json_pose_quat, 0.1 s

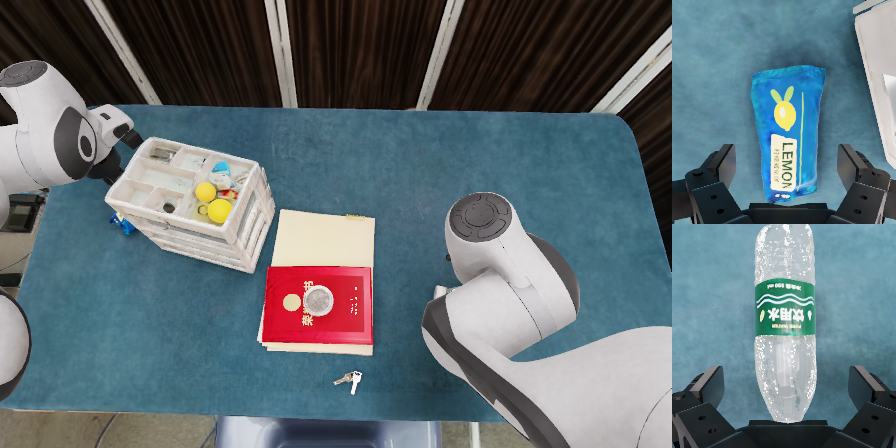R 389 -301 114, -8 -33 -94, -97 24 0, 85. L 614 414 63, -12 -1 -99, -61 -79 8, 70. Camera 243 -28 859, 35 0 -94, -1 -100 0
{"right": {"position": [0.389, -0.301, 0.114], "rotation": [0.136, 0.607, -0.775, 0.107], "gripper": 0.085}, "left": {"position": [0.614, 0.414, 0.063], "rotation": [0.022, 0.944, -0.324, -0.054], "gripper": 0.070}}

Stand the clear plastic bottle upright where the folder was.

{"right": {"rotation": [0.135, 0.608, -0.775, 0.107]}, "left": {"rotation": [0.023, 0.944, -0.323, -0.054]}}
